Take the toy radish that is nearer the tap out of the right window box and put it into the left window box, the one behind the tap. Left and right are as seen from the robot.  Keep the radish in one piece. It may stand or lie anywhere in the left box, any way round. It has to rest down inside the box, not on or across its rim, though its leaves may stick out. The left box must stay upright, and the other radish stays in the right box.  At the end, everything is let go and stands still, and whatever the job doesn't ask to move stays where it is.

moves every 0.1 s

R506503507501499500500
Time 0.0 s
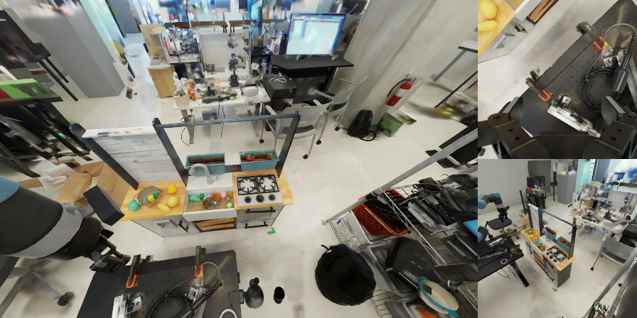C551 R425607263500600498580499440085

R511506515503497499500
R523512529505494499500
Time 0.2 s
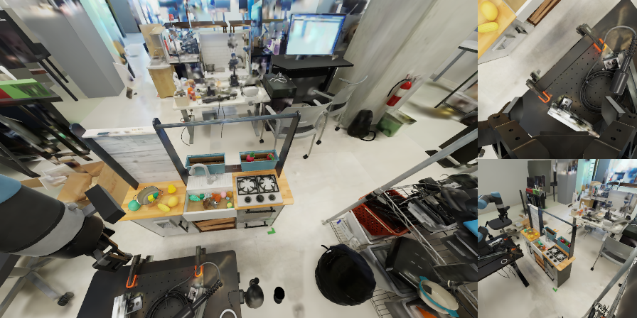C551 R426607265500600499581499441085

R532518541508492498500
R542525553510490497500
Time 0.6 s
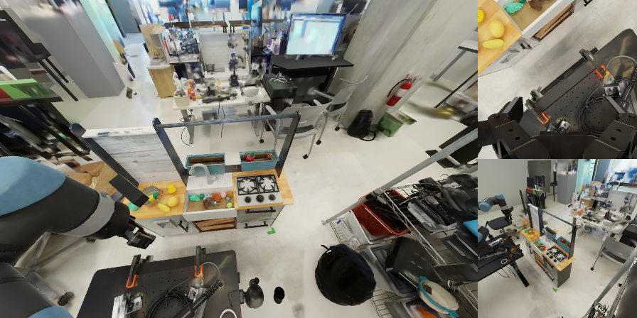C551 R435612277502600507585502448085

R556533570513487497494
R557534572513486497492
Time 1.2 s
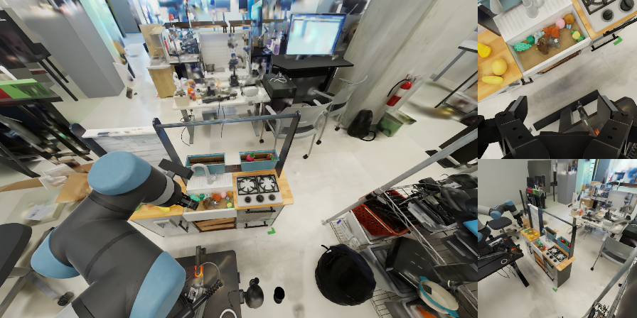C551 R455623303504597525593506464075

R559534574514486496500
R559533574514486496500
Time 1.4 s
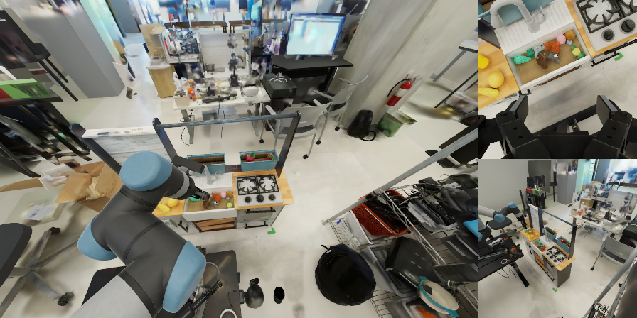C551 R462627312504595531595506470074

R559533574514486497500
R559533574514486497495
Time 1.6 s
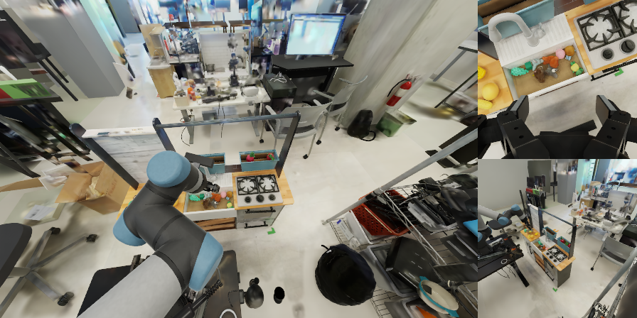C551 R469631322503593536597506476073

R559533574514486497495
R559534574514486496494
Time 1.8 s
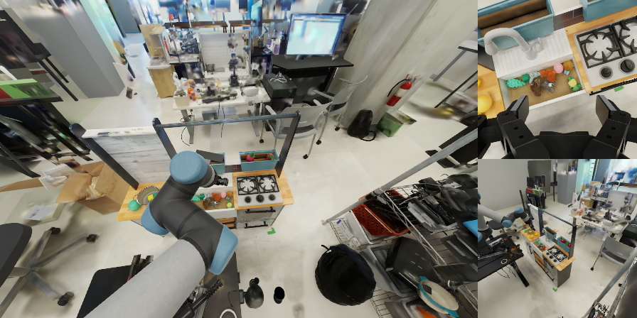C551 R476634331502591542598506482071

R559534574514486496490
R559534574514486496494
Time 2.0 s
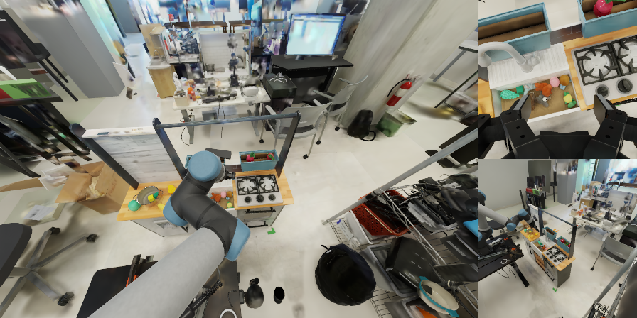C551 R483638340501588547599505488068

R558534574514486496500
R558534574514486496495
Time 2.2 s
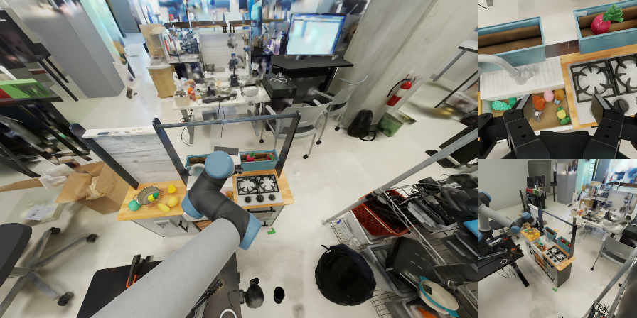C551 R490642349500585553600504494064

R558534574514486496500
R558534574513487497500
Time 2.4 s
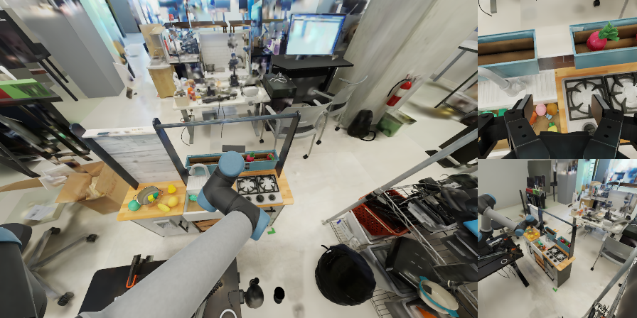C551 R497645358498582557600503500063

R559534573512488497500
R557533571508491498500
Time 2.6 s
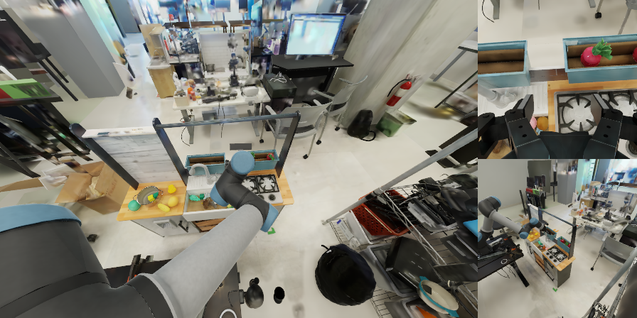C551 R504649367496579561600501505062

R555533568505494499500
R550530561503497499500
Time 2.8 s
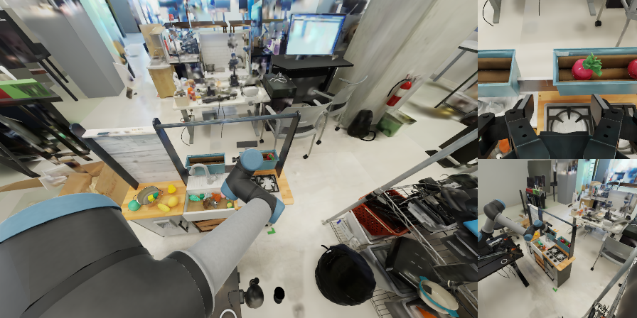C551 R510652375495577564600500508062

R544528554
R536524544
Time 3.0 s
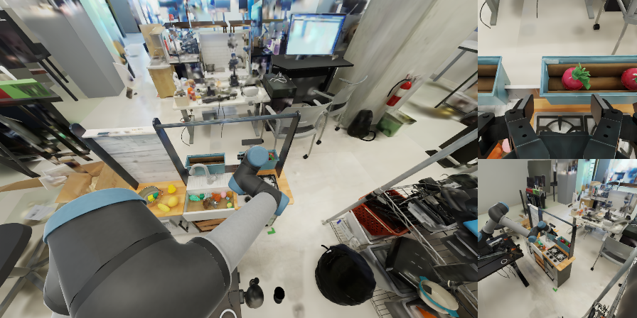C551 R516655382495576564600500509062

R529520535
R520515523
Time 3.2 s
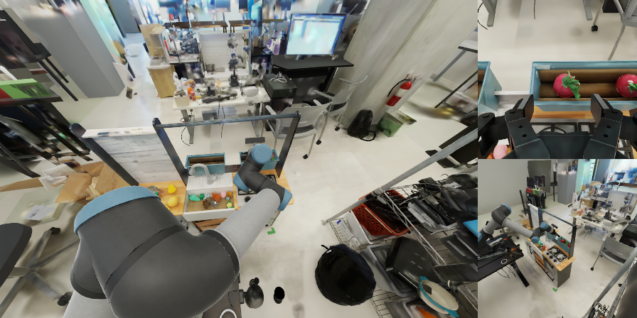C551 R520657387495576565600499509062

R512511514
R506508507
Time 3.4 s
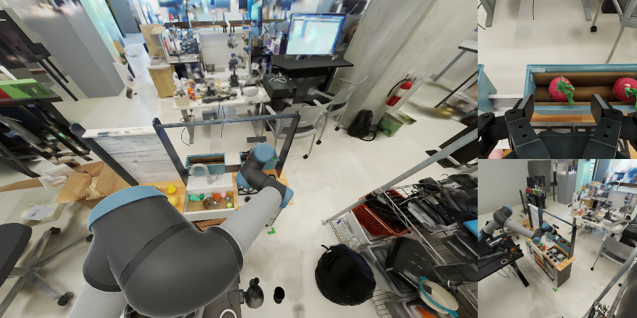C551 R521658389495576565600499509062

R503507503
R501505501
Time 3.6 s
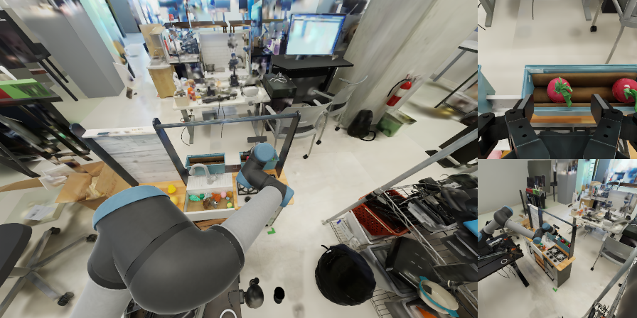C551 R522659390495576564600499509062

R499503499
R499502498
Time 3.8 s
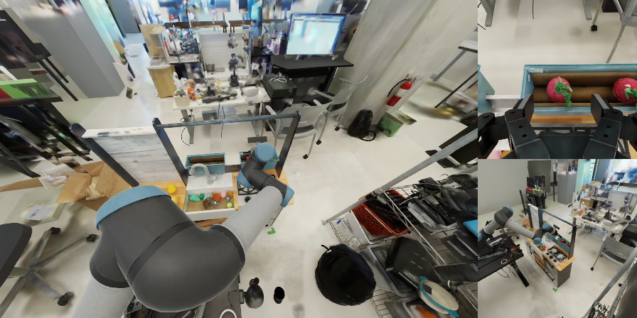C551 R522660390494576564600500509062

R499500498
R499500498
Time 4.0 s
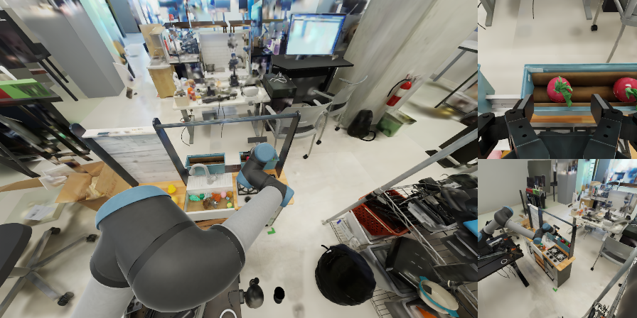C551 R522660390494576564600500509062

R499499498
R499498499
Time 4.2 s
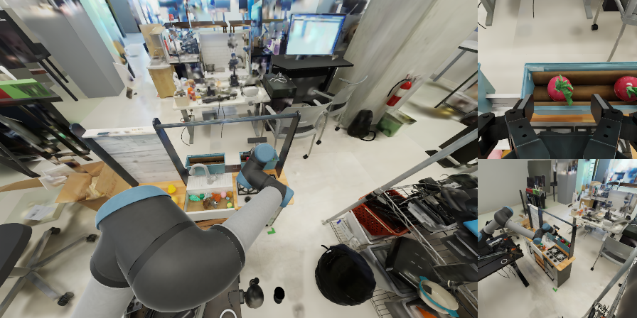C551 R522661390494577564600500509062

R500497500
R500496500
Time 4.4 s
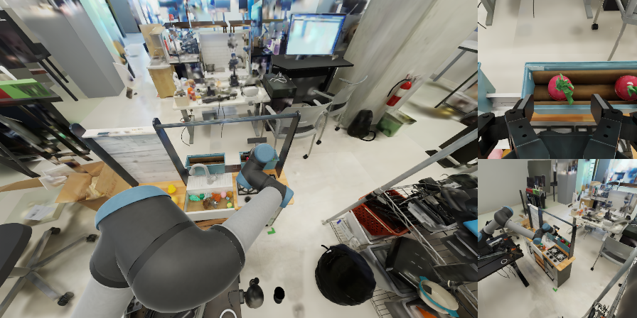C551 R522661390494577564600500509062

R501496501
R501497501
